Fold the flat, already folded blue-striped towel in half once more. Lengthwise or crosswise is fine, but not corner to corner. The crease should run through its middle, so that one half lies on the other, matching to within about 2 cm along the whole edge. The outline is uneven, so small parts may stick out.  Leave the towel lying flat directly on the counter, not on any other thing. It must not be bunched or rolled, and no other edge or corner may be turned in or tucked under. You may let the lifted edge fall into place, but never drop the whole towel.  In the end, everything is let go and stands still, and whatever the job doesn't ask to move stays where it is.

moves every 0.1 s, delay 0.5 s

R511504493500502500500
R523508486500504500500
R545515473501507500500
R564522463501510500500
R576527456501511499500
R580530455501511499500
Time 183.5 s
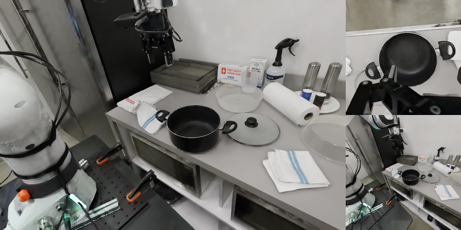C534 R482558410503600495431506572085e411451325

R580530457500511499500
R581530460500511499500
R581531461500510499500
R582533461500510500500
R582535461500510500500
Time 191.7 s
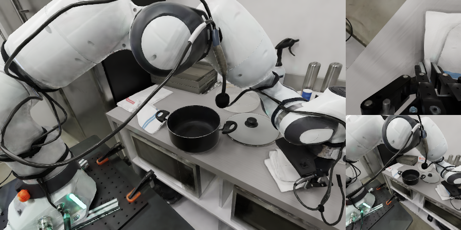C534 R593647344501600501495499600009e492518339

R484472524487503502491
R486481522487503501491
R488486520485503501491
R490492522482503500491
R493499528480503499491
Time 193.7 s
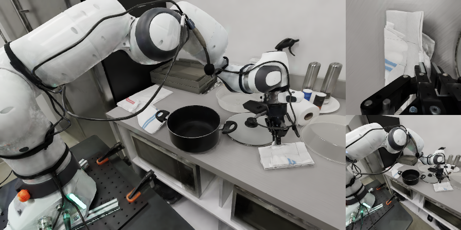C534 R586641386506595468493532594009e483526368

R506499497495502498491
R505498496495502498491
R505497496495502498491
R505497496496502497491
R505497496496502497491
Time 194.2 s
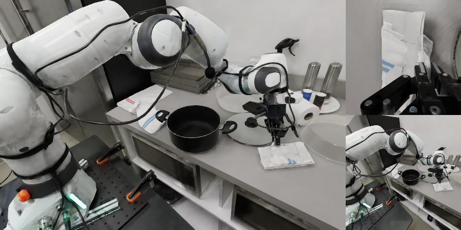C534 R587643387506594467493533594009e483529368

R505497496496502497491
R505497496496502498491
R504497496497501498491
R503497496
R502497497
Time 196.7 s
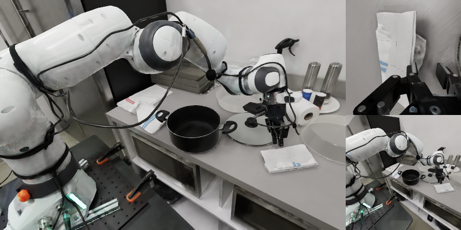C534 R588643386508593463495537593031e483532368

hold
hold
R501491501501500500510
R500482502501500500510
R500467501503500500527
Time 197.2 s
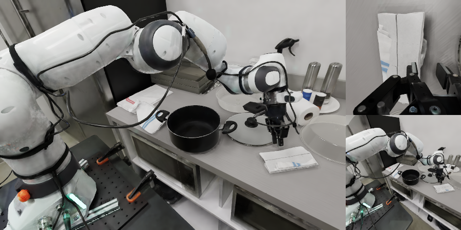C534 R588643386507592463495538592031e483532368

R498456499504500501519
R495450494507500503540
R491448490509500504533
R488457489510500505524
R486466491510500505515
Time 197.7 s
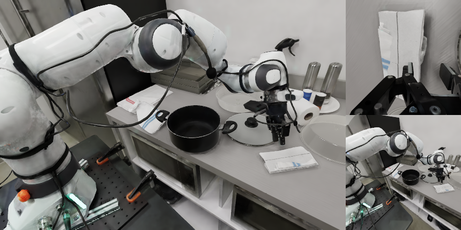C534 R589640387508593463496537593042e483530368

R485482496508499504506
R485495501506499503500
R487503504505499502500
R489507506505499502500
R493506505505498501500
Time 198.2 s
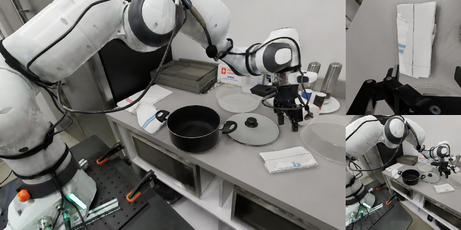C534 R592621384508595468497532595082e482516366

R495505505504498500500
R496503503503499500500
R497501502
R498499502
hold
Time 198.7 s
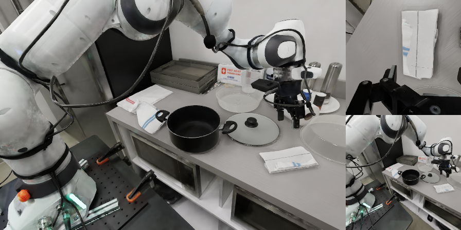C534 R590618382505596471496529596085e481510364

hold
hold
hold
hold
hold
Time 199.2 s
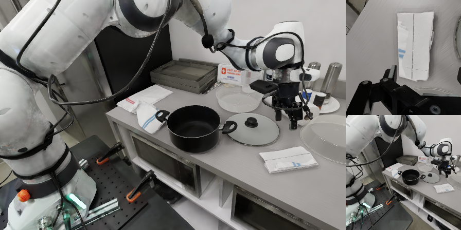C534 R588619383505597475495526597085e481508364

hold
hold
hold
hold
hold
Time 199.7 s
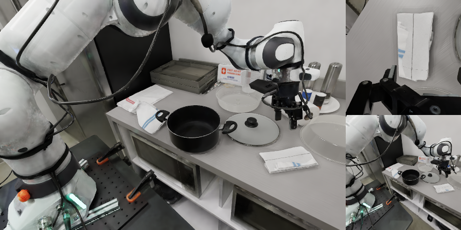C534 R588618383505597475495525597085e481508364

hold
hold
hold
hold
hold
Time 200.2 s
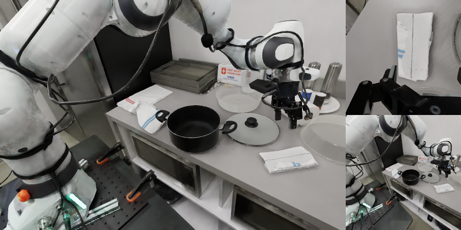C534 R588618383505597475495525597085e481508364

done
